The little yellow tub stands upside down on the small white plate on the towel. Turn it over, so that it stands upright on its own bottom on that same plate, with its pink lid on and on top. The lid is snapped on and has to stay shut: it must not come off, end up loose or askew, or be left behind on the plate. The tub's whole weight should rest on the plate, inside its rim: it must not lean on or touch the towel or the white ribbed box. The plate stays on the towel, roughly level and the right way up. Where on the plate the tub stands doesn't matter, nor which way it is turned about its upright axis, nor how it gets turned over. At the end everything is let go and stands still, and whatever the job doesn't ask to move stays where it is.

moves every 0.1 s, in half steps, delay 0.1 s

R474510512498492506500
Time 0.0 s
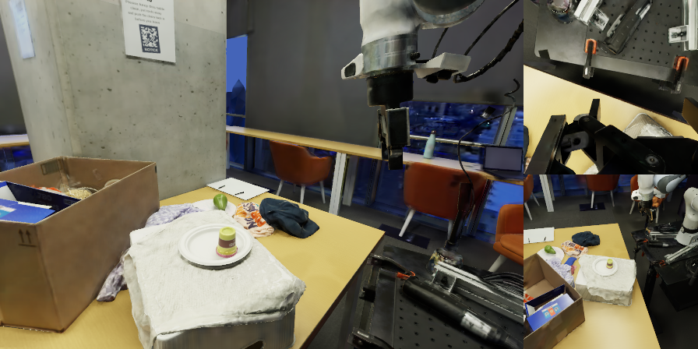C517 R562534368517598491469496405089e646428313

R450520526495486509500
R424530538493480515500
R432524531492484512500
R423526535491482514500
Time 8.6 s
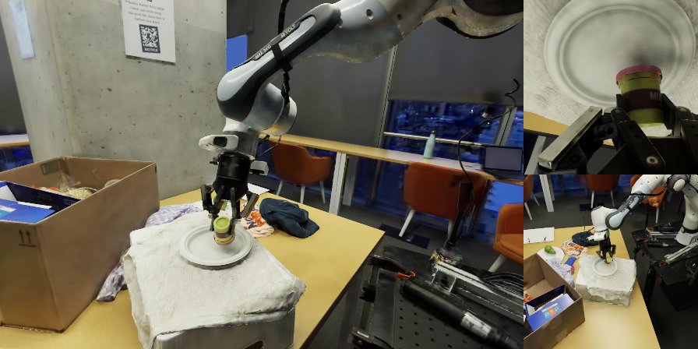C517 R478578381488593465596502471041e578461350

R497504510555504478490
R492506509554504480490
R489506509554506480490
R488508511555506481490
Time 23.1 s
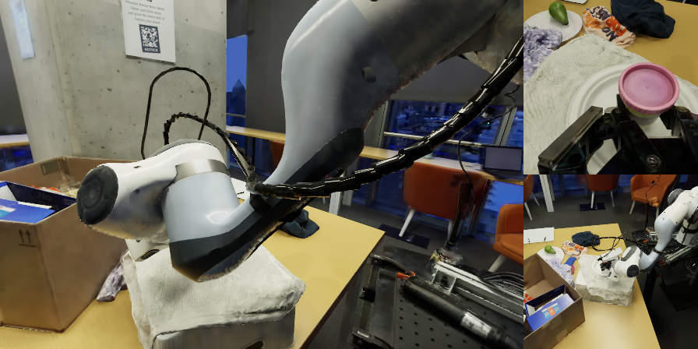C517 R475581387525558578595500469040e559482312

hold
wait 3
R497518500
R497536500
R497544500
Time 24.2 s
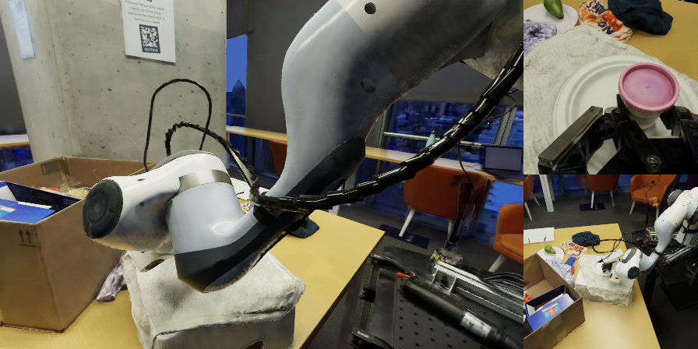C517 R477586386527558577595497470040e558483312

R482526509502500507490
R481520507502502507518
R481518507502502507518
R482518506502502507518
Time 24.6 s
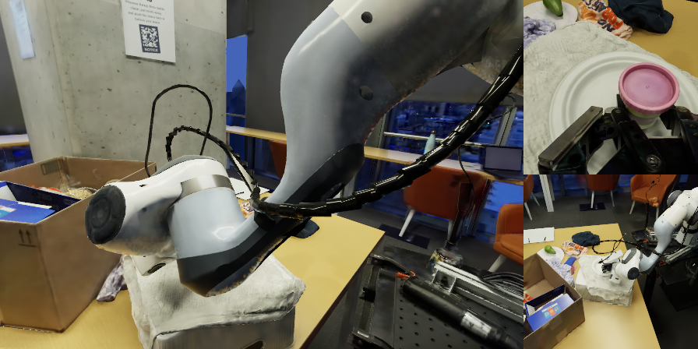C517 R477587387526558577595497470046e558484312

R482518506503502505512
R485518506
R488516505
R492510504
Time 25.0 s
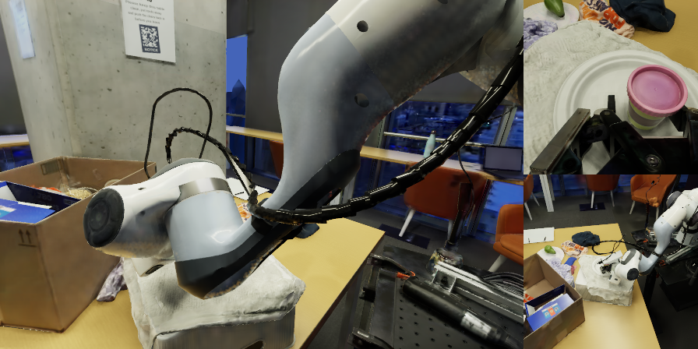C517 R475589387526557578595499469058e557486312

R496504502
hold
hold
R504498498
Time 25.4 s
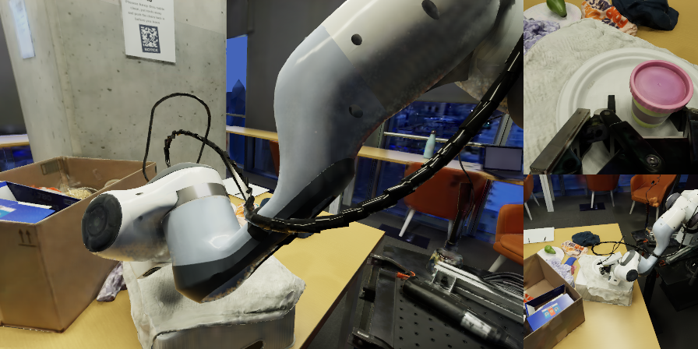C517 R474589388525557578595500469058e557487312

R504498498
R500486482498500499520
R494474466498500499520
R488450443498500499524
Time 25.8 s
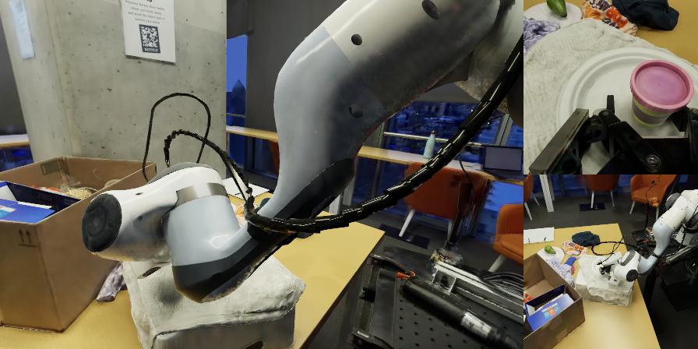C517 R473589387524557578595500470069e557487312

R486430423498502499515
R487408413497502497510
R490396410
R499418436495502496500
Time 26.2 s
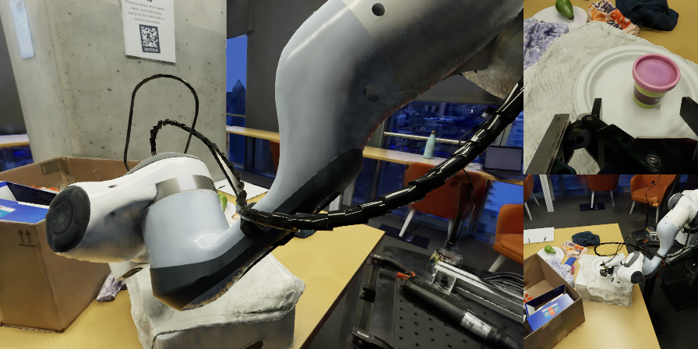C517 R469580377523557579595503470088e558485309

R508448462495502493500
R516474484495502493500
R519490496496502492500
R519492496495502493500
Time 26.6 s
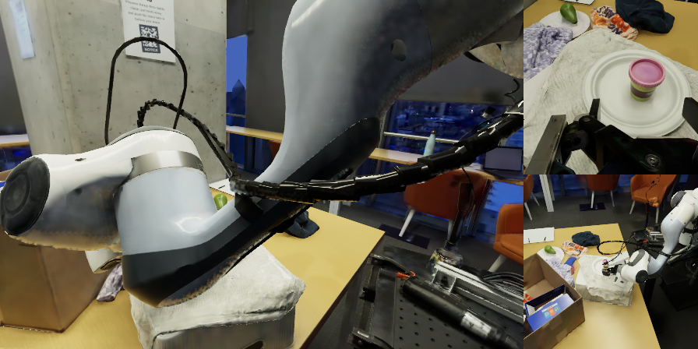C517 R467574372523557579595503470088e559482307

R518492494495502493500
R515492494497502495500
R511492496
R508492496
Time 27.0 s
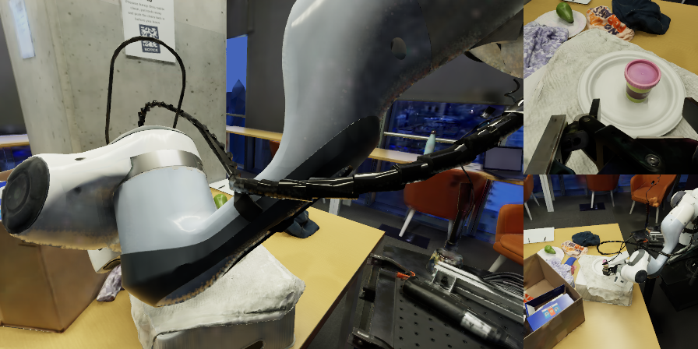C517 R469574372525557578595500469088e559482307

R505496497
R505498497
R504500498
hold
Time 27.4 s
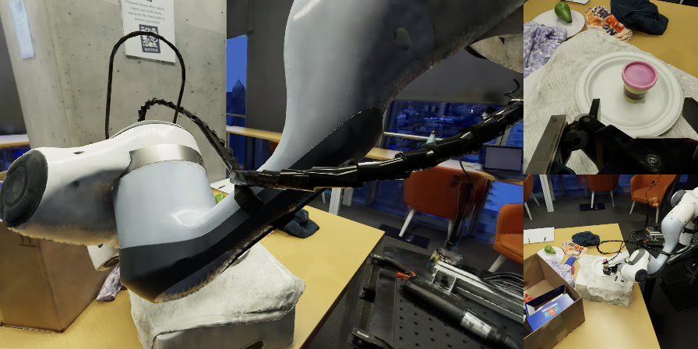C517 R470573372526558578595499469088e559481307

hold
hold
hold
hold
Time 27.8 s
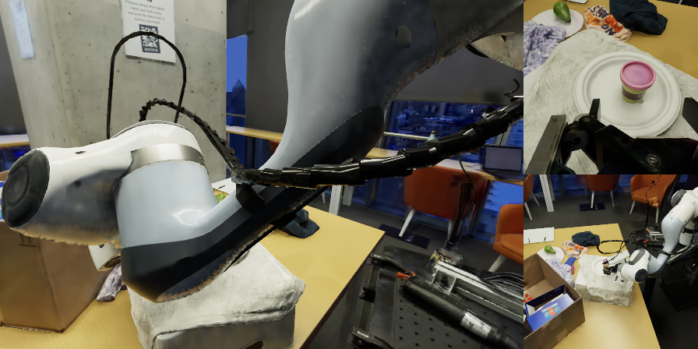C517 R470573372526558578595499469088e559481307

hold
hold
hold
hold
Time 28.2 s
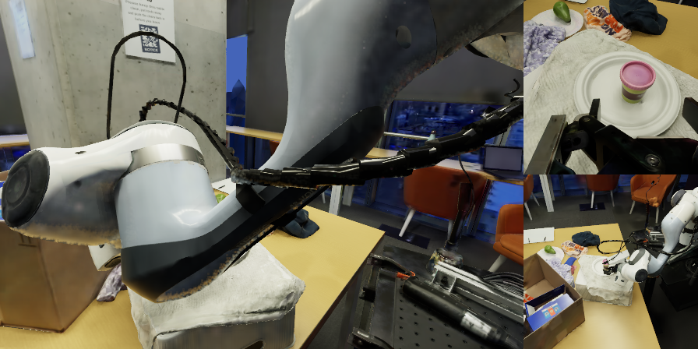C517 R470573372526558578595499469088e559481307

hold
hold
hold
hold
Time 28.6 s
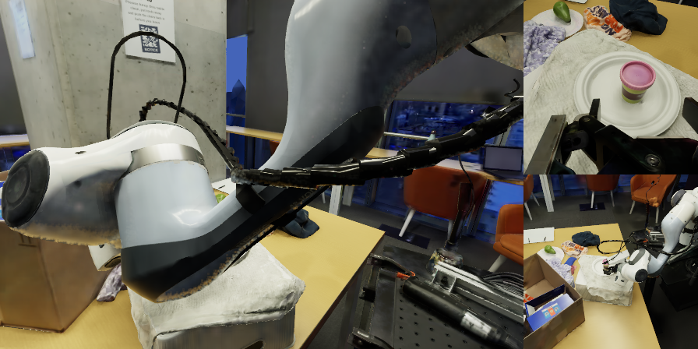C517 R470573372526558578595499469088e559481307

hold
hold
hold
hold
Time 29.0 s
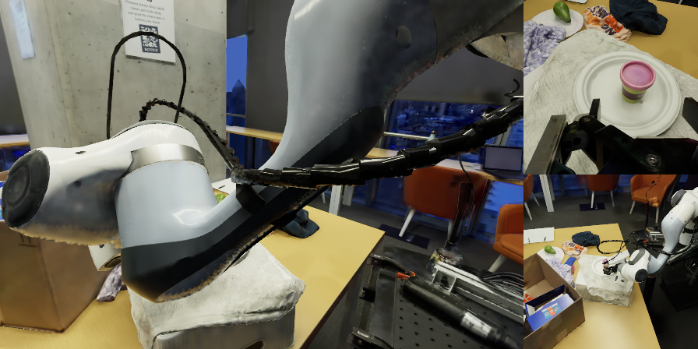C517 R470573372526558578595499469088e559481307

done
